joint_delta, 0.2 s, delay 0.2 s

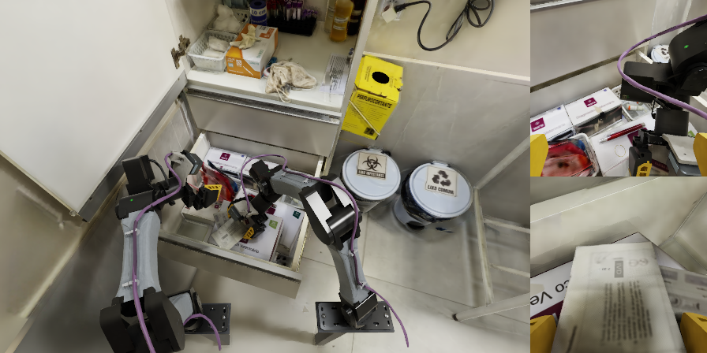R joints 34 124 84 -46 -54 -96, 264 106 -259, -41 69 -59, 79 60 15, 76. L joints 16 67 57 -33 59 38, 312 173 -47, 60 -72 -35, -77 -64 1, 92. Camera -128 9 590, 56 1 -83, -1 -100 -2

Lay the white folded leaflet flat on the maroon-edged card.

R498460508454495517496 L494508474505524534501
